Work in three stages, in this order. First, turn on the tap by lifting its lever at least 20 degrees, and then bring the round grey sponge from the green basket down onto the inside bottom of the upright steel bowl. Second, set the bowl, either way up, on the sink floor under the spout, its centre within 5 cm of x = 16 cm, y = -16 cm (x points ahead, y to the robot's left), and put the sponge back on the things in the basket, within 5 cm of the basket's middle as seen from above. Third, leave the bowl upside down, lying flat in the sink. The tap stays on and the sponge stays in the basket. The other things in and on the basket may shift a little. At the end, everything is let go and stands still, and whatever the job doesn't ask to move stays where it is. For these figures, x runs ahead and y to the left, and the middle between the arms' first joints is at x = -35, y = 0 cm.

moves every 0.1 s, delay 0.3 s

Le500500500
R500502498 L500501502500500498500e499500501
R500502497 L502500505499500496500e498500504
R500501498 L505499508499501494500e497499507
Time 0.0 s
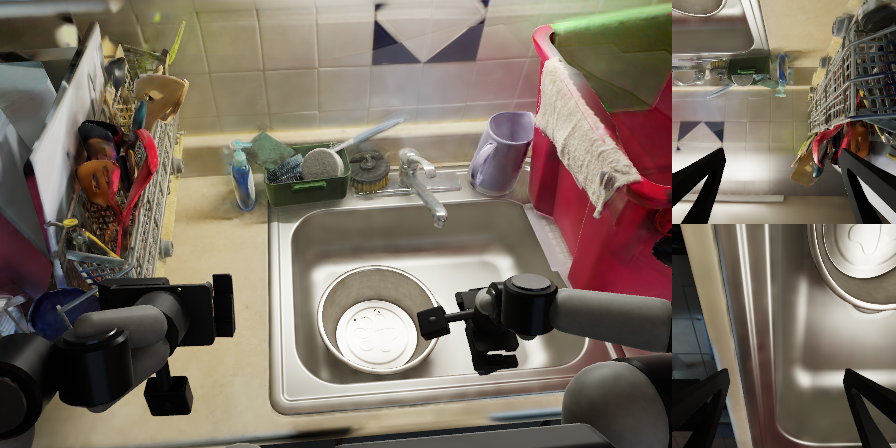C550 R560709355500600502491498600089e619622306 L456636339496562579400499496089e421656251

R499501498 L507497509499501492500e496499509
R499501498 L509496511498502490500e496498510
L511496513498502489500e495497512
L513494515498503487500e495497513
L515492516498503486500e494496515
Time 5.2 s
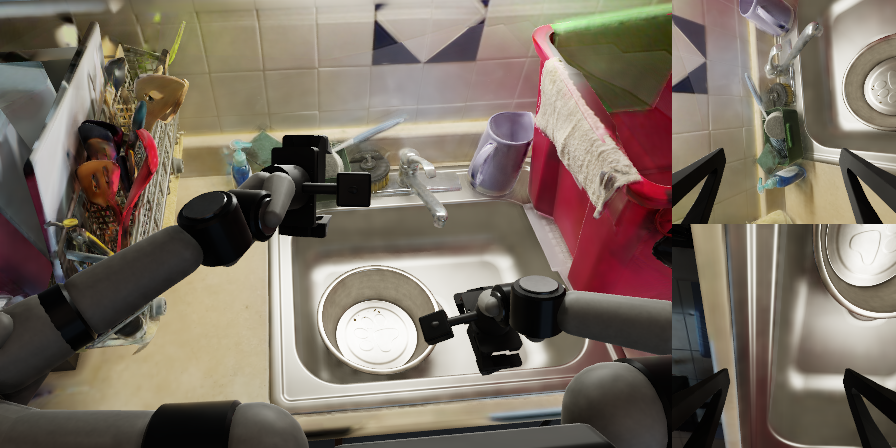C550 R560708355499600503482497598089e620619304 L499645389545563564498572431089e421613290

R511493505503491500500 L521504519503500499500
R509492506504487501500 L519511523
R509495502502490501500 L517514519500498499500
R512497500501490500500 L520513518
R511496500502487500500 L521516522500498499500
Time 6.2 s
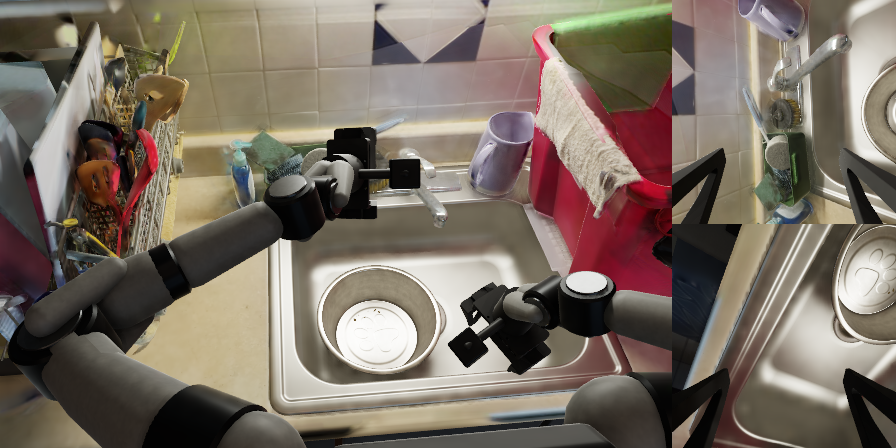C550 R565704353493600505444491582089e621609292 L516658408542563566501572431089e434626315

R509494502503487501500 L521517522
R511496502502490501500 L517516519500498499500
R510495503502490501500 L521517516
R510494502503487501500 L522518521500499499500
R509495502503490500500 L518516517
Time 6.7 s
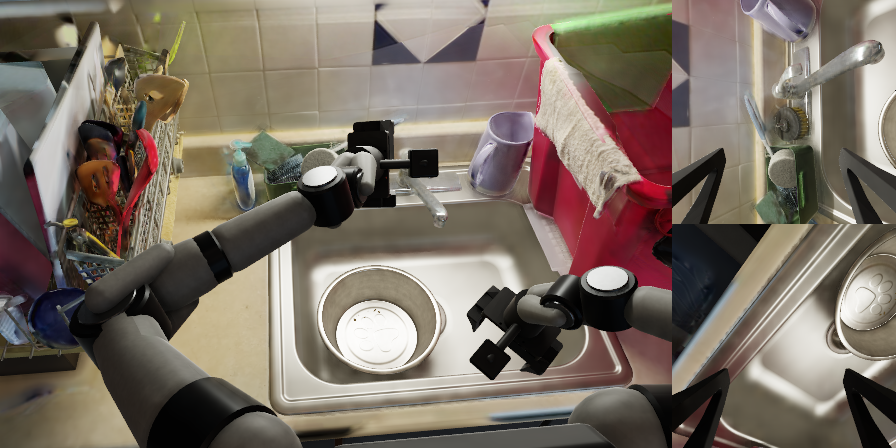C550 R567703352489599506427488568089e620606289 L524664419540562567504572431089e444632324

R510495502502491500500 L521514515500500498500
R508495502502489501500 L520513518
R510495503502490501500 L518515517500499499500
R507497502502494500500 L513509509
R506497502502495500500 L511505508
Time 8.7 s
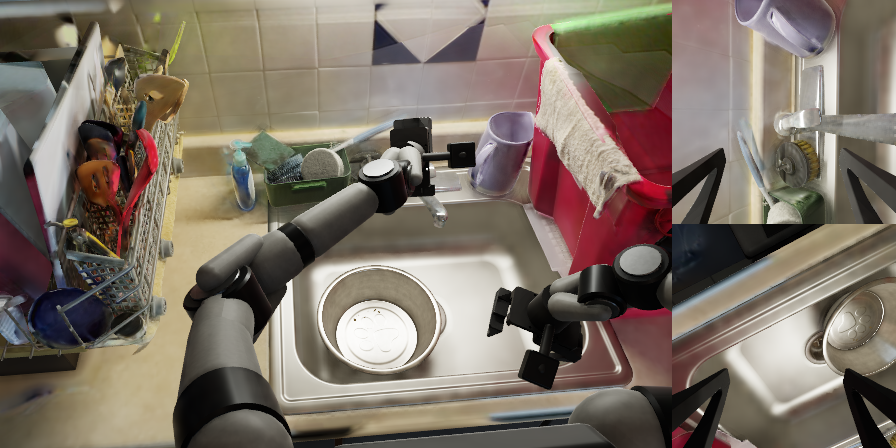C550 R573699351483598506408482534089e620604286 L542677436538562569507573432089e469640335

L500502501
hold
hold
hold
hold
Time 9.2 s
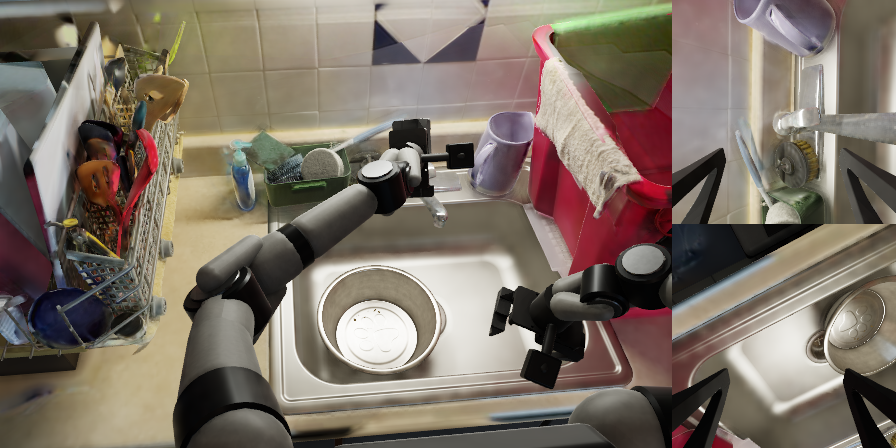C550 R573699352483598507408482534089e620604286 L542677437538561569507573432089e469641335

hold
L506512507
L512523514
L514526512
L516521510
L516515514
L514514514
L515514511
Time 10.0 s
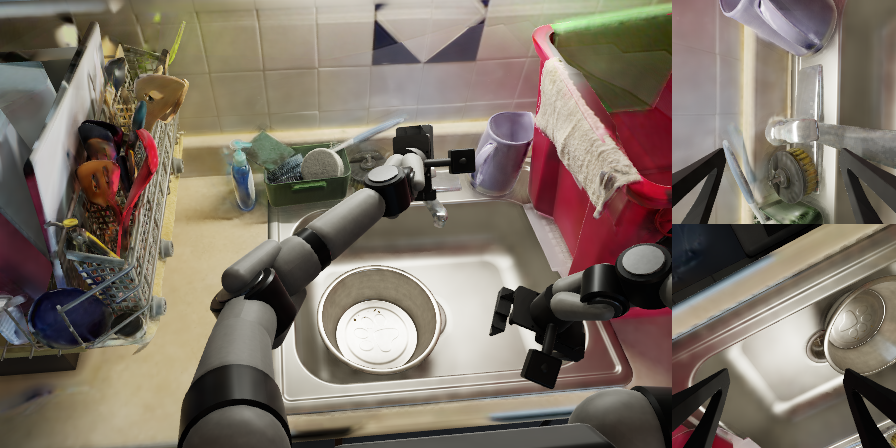C550 R574698352483598507408482534089e620604286 L545685442538561569507573432089e478643336

L511503510
L508494509
L505485508501501499500
L503483506502501498500
L500478508504501498500
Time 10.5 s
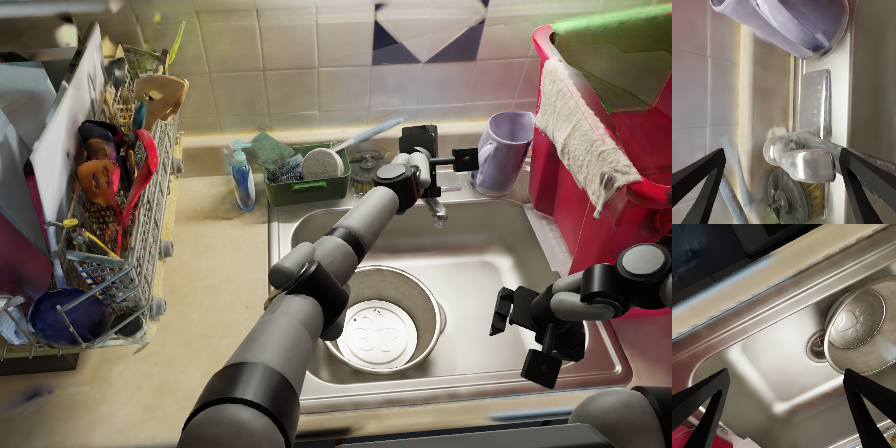C550 R574698352483598507408482534089e620604286 L548690449538561570508573432089e492641337

L498474511506500498500
L498471513507500498500
L497472513507500497500
L500481508504501498500
L503490503
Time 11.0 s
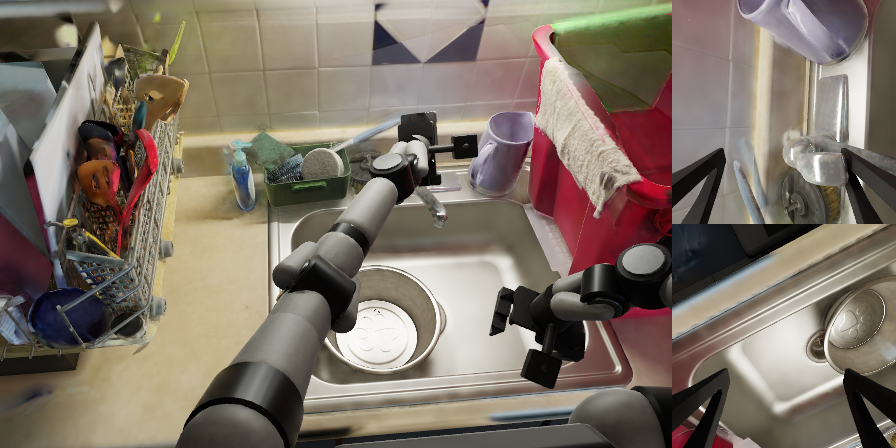C550 R574698352483598507408482534089e620604286 L548684453540557572510575435089e494640337

L504495500
L504496499
L503496500
L502495500
L501497500
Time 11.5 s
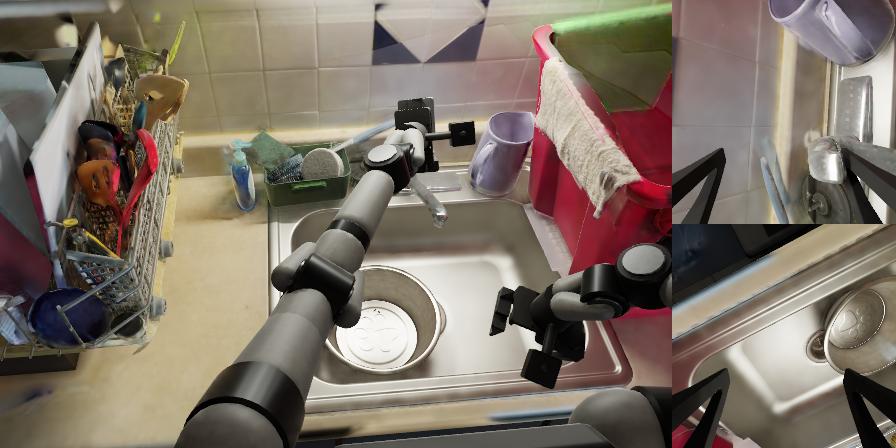C550 R574698352483598507408482534089e620604286 L547679456541553574511578438089e495640338

L501498500
hold
hold
L497489495502500499500
L494493488500500500500
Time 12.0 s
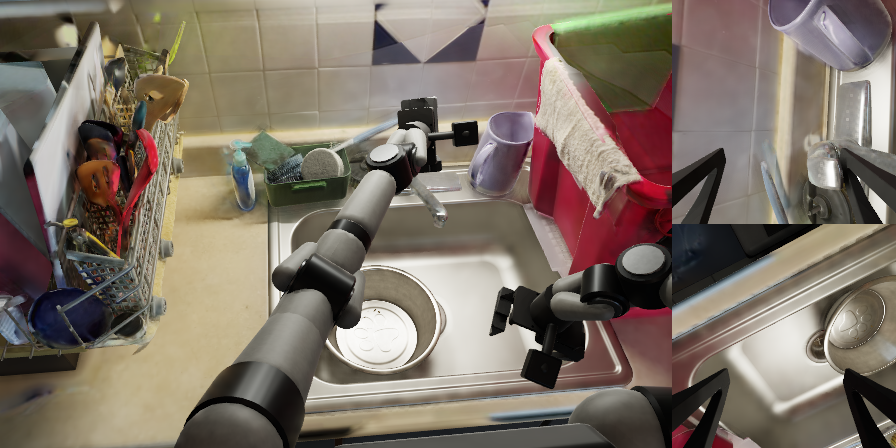C550 R574698352483598507408482534089e620604286 L548678455542553574511578438089e494639337

L481489482
L476491490501497501500e460504498
L473497491500495499500e463508496
L473499488499493496500
L471507488496491492500
L463513496495488488500
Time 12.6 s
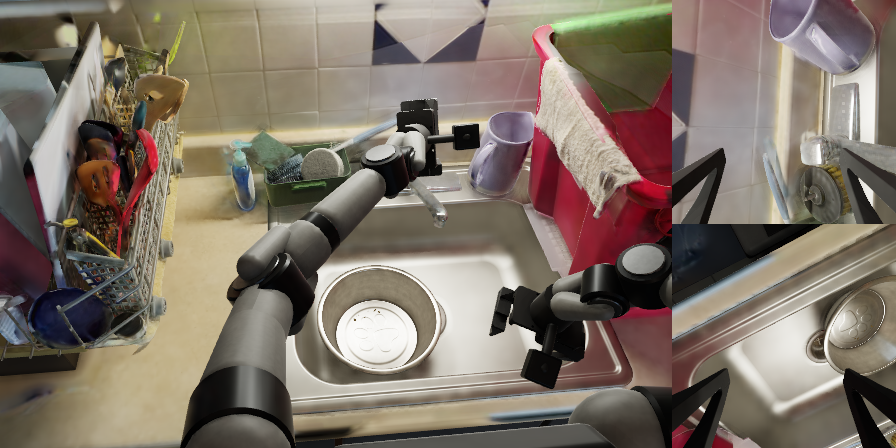C550 R574698352483598507408482534089e620604286 L546673449543551574512578439089e480638337

L461517500494486486500
L463518500494486486500
L467516499494486486500
L468514499494486486500
L467515499494486487500
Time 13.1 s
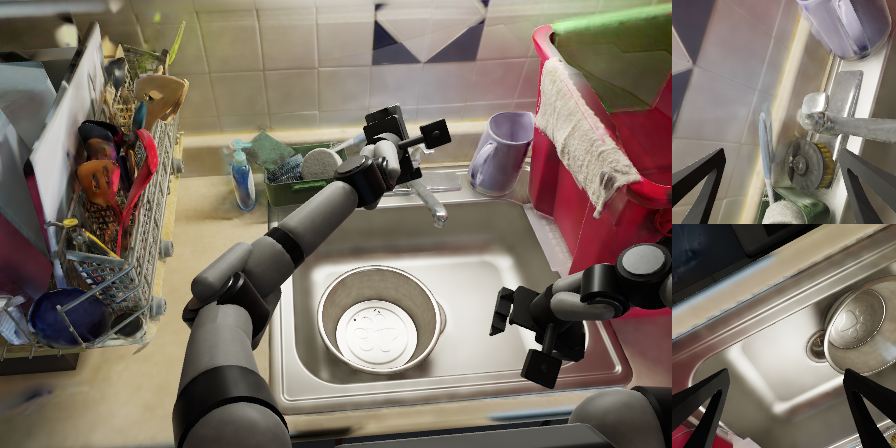C550 R574698352483598507408482534089e620604286 L532675445539549578536570438089e467645334

L466516498494487487500
L467516498494487486500
L466517498494486486500
L467517498494486486500
L469517497494487486500
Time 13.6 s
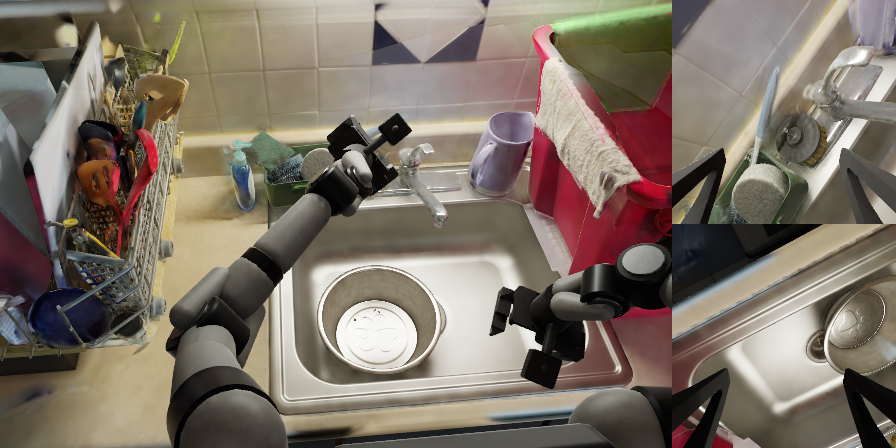C550 R574698352483598507408482534089e620604286 L517679445533547582565552444089e461654330

L468517498494487486500
L467517498494487487500
L472518505494487487500
L478517511494488487500
L489513509496493491500
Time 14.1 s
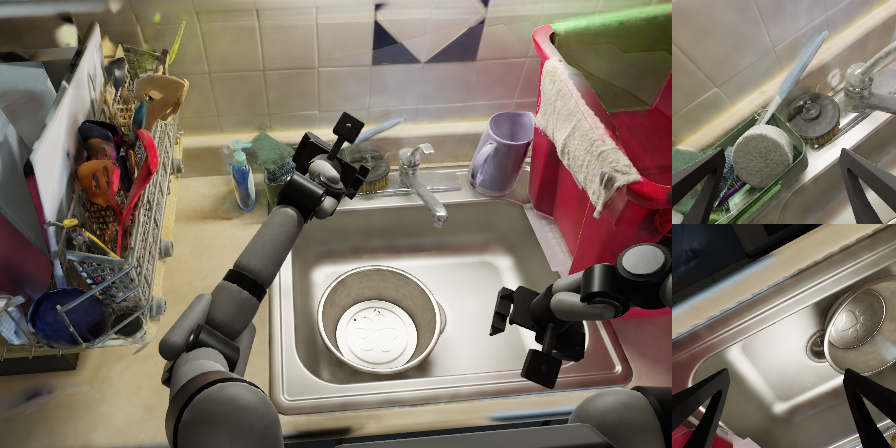C550 R574698352483598507408482534089e620604286 L502684445526546585586528458089e458663326

L499510509497496494500
L500509512498497495500
L499508513498497495500
L500500512500498496500
L500499510500498498500
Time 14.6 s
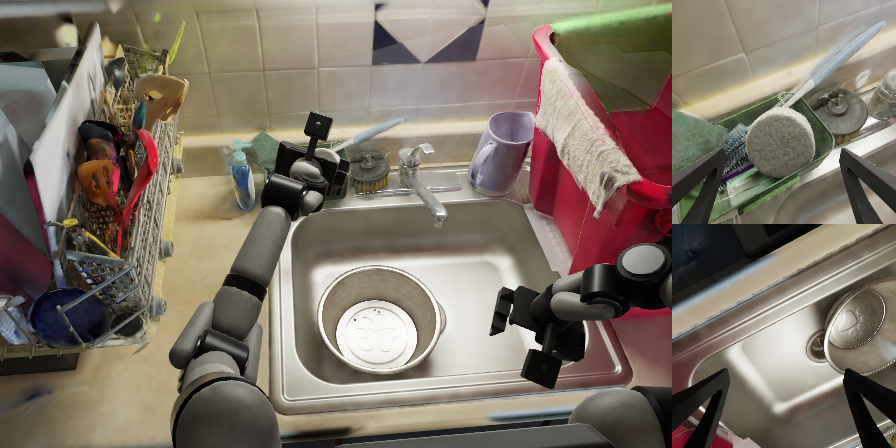C550 R574698352483598507408482534089e620604286 L493690449521549585595511470089e462665327

L501502508499498498500
L500503507
L500502507500499498500
L499501508500498498500
L499501505
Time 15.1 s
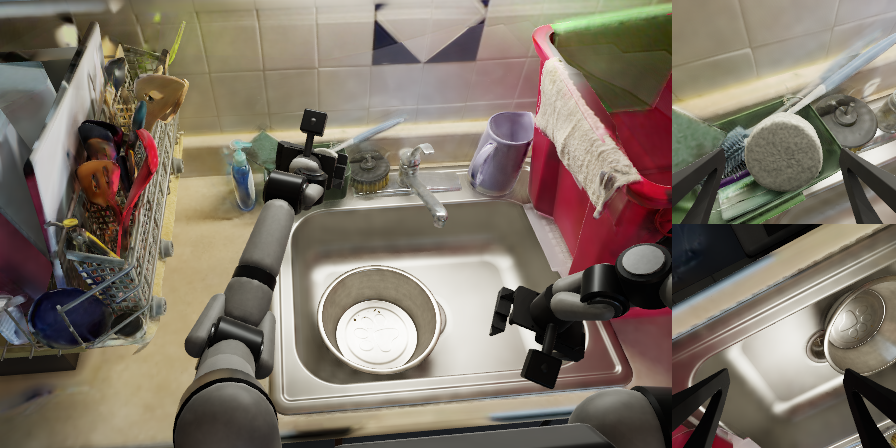C550 R574698352483598507408482534089e620604286 L493692454520549585596505474089e467663330

L502500502
hold
hold
hold
hold
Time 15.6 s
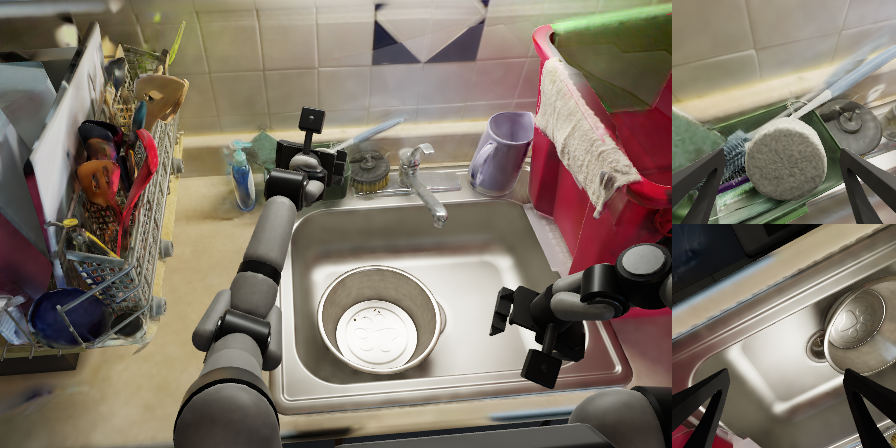C550 R574698352483598507408482534089e620604286 L492693456520549585597502476089e469661331

hold
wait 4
L502507506501499500500
L505511511502497500500
L508513510501497499500
L509506507
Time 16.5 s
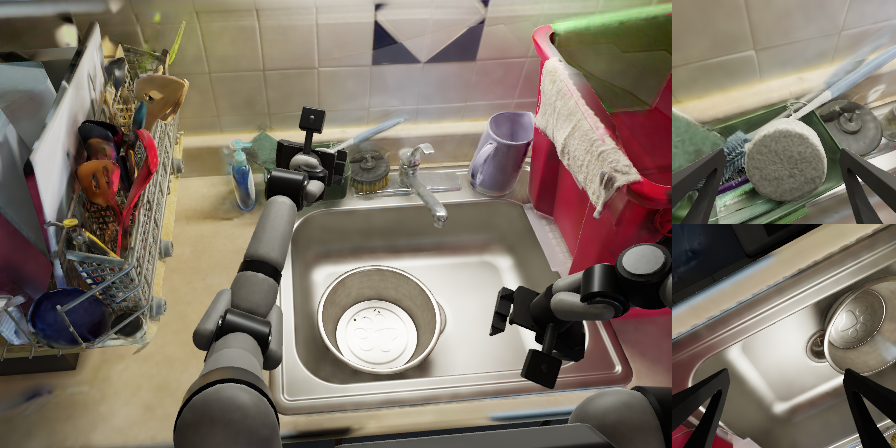C550 R574698352483598507408482534089e620604286 L492693457519548585597503476089e470660332

L506503506
L502504505
L502507503
L503506502
L504504503
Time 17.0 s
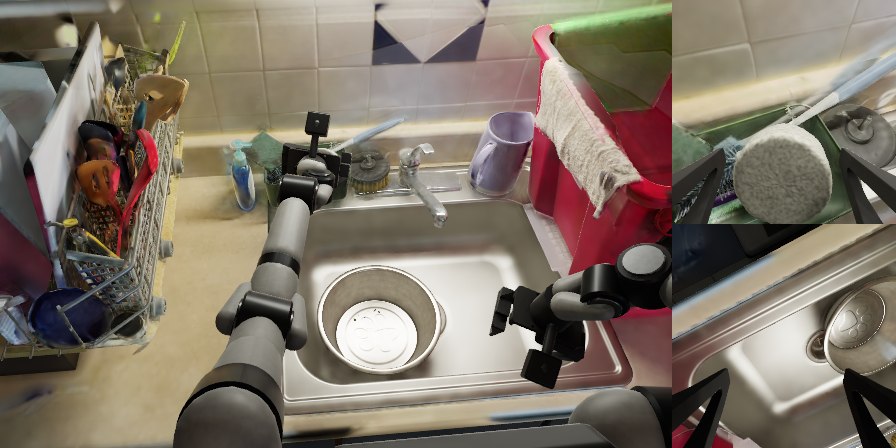C550 R574698352483598507408482534089e620604286 L494698461517547587598503479089e478655335

L504504503
L506506501
L507507499
L503505499
hold
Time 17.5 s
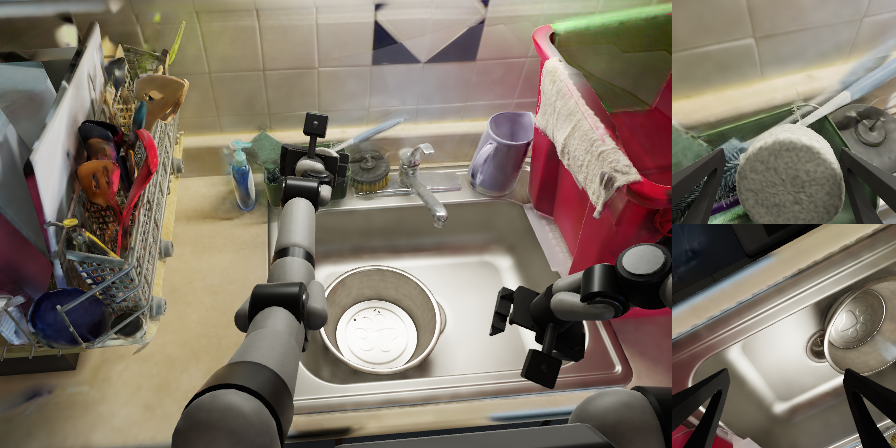C550 R574698352483598507408482534089e620604286 L494700462516547587598504480089e484652337

hold
hold
L498501500
hold
hold
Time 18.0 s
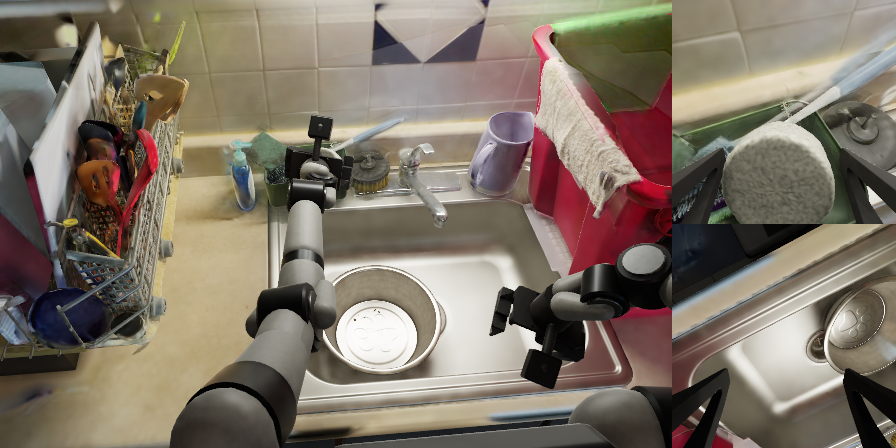C550 R574698352483598507408482534089e620604286 L495701462517547586598503479089e486653337

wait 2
L499501500500500500495
L498502500500500500495
L498502500500500500495
L500501500500500500495
L499490499500499500495
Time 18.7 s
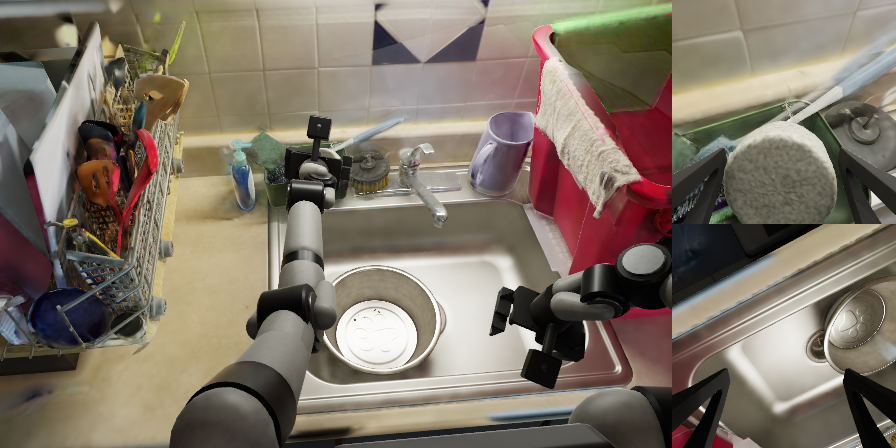C550 R574698352483598507408482534089e620604286 L495702462517547587598503479086e486654336

L501489498500500500495
L495484497500499501495
L491482494498498501495
L496474491499499501495
L498465488500500500495
